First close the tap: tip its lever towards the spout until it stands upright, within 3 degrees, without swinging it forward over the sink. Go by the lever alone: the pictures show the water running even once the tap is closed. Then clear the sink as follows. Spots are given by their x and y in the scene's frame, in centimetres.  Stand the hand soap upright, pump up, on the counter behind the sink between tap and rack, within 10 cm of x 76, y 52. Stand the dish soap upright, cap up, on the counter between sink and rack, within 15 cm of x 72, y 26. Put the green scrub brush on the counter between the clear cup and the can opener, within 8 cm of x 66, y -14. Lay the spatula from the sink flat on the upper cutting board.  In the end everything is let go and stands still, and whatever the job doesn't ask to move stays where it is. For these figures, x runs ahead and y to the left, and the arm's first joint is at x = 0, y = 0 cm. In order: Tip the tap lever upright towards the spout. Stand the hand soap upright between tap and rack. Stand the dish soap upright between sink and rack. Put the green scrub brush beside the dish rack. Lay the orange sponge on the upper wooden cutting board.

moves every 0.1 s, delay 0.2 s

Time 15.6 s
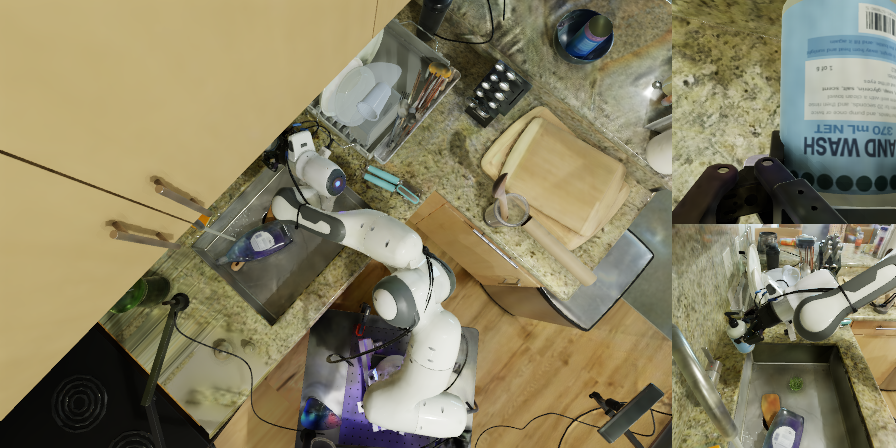C582 R447807360435554553444514418065e551733245

R494506510500502508490
R496506505500501505490
R497506502
R498505502501500502490
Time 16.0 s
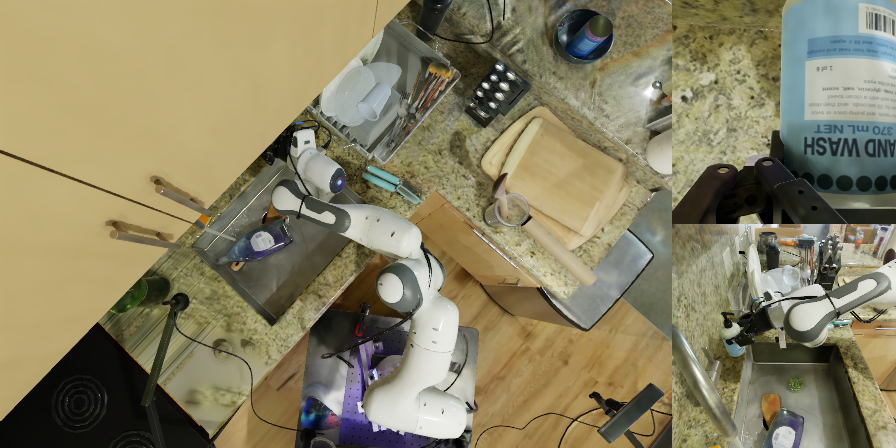C582 R444812365430545555439503421065e552748250

R498505502500500502490
R497504502500500503490
R498504502
R498504501501500502490
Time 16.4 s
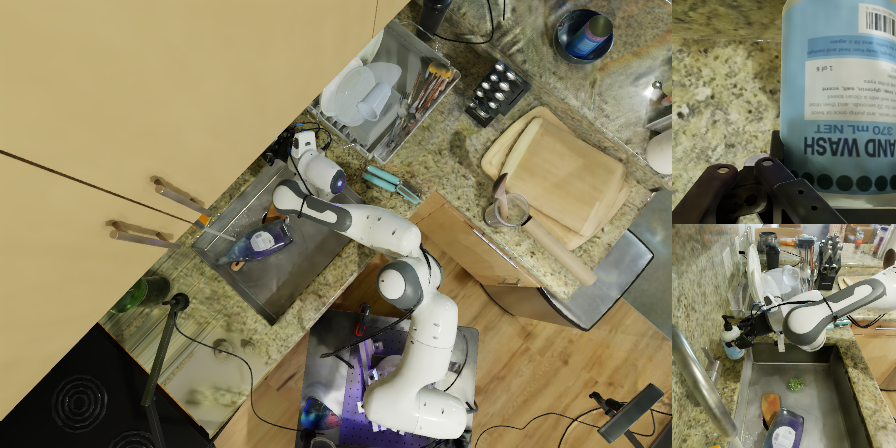C582 R443815366429543556438501421065e553753251

R498501501
R498499501
R498497500
R498497500
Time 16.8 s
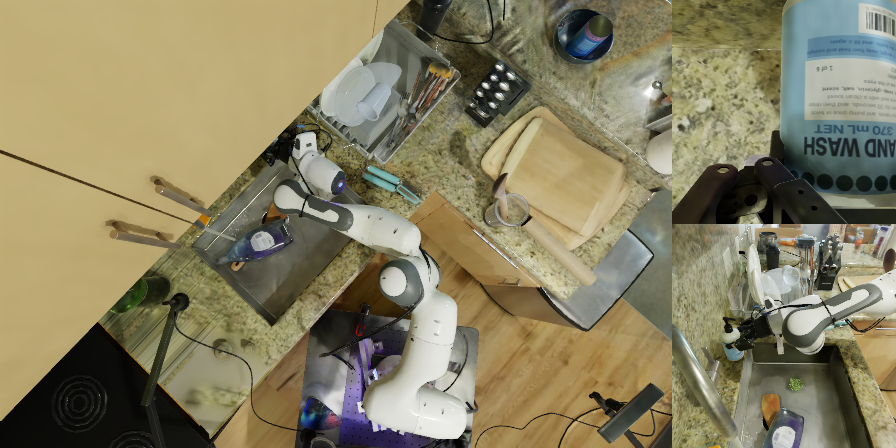C582 R443817366429542556438499422065e553757251

R499498500
R499498500
hold
hold
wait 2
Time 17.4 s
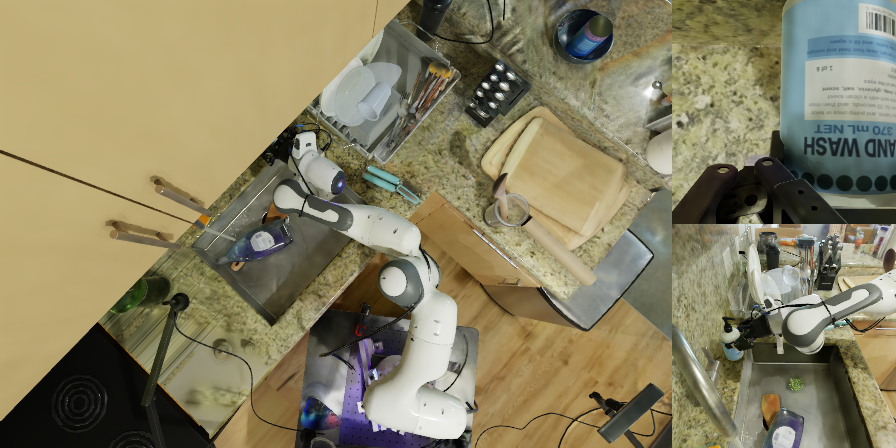C582 R443816366428541556438500421065e553757251

hold
R500500500500500500524
R500500500500500500524
R500500500500500500524
R500500500500500500518
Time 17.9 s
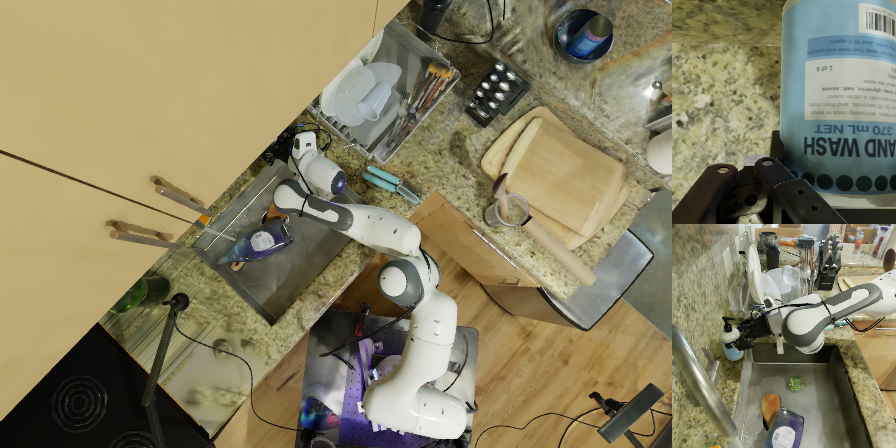C582 R443816367428541556438500421068e553756251

R510494491500500500509
R520489483
R528484477
R528485476
